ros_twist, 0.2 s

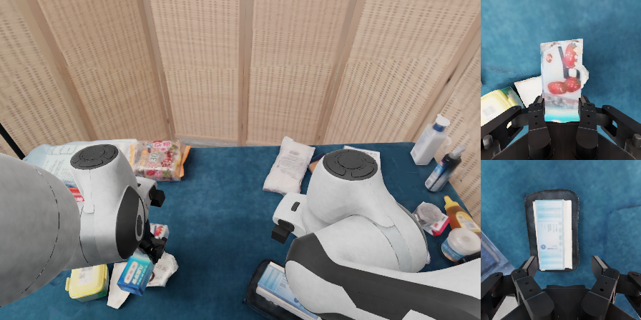R 276 -108 157, 0 -2 -100, 87 -49 0, 76. L 319 258 115, 0 -1 -100, -21 -98 1, 41. Camera -4 36 784, 68 1 -73, 3 -100 1

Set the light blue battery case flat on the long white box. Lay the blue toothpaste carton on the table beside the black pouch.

right_twist: {linear: {x: 0.087, y: -0.249, z: 0.059}, angular: {x: 0.00, y: 0.00, z: 0.00}}
right_gripper: {position: 0.076}
left_twist: {linear: {x: -0.054, y: -0.252, z: -0.007}, angular: {x: 0.02, y: 0.01, z: 0.38}}
left_gripper: {position: 0.031}
